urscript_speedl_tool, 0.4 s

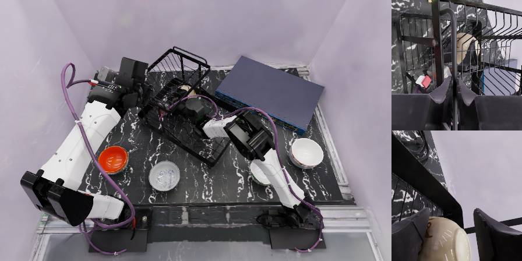R -128 748 635, -75 1 67, 29 -90 33, 57. L -187 570 489, -21 65 73, 46 -59 67, 6. Camera 850, -2 86 51, 100 2 0

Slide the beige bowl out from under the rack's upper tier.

speedl(in_tool([-0.015, 0.010, 0.003, -0.03, -0.06, 0.00]), a=5) # right
rq_move(94) # right
speedl(in_tool([0.000, 0.000, 0.000, 0.00, -0.01, -0.01]), a=5) # left
rq_move(255) # left
